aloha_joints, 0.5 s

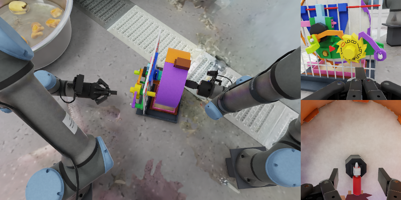R joints -57 -122 -139 -98 -124 241, 417 -93 202, 40 92 1, 44 -19 -88, 62. L joints -60 -126 -126 -96 37 -190, 383 203 165, -10 -99 -14, -99 11 -3, 1. Camera 43 84 973, 34 -6 -94, -8 -100 3
[-1.042, -2.191, -2.193, -1.668, 0.642, -3.311, 0.01, -1.000, -2.124, -2.434, -1.714, -2.156, 4.201, 0.71]

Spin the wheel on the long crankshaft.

[-1.042, -2.191, -2.193, -1.668, 0.642, -3.311, 0.00, -0.999, -2.124, -2.450, -1.689, -2.144, 4.040, 0.70]
